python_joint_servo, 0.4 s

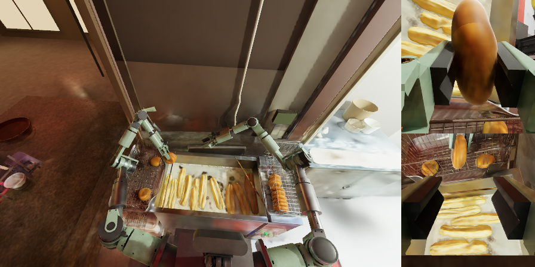R joints -3 72 40 -48 114 77 -41, 564 69 529, -11 82 -56, 98 -1 -20, 42. L joints 8 59 -54 -50 -104 116 31, 518 310 413, -36 -53 -77, -87 -11 48, 26. Camera -71 62 1357, 66 3 -75, 8 -100 2
right.servo_j([-0.044, 1.263, 0.703, -0.840, 1.998, 1.344, -0.711])
right.gripper.move(0.042)
left.servo_j([0.141, 1.033, -0.936, -0.878, -1.815, 2.030, 0.545])
left.gripper.move(0.026)

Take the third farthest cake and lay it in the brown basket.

right.gripper.move(0.043)
left.servo_j([0.105, 0.986, -0.887, -0.705, -1.759, 2.395, 0.527])
left.gripper.move(0.021)
